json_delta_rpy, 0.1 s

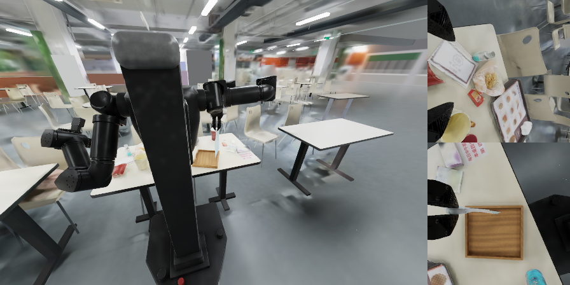R 257 -318 272, 2 1 -100, 37 93 2, 9. L 268 443 242, 75 -30 -58, -39 -92 -2, 92. Camera -675 -53 708, 84 -22 -49, -25 -97 0

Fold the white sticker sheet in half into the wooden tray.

{"right": {"position": {"x": -9.9, "y": 2.2, "z": 0.1}, "rotation": {"roll": 0.0, "pitch": 0.4, "yaw": 0.1}, "grip": 0.00}}
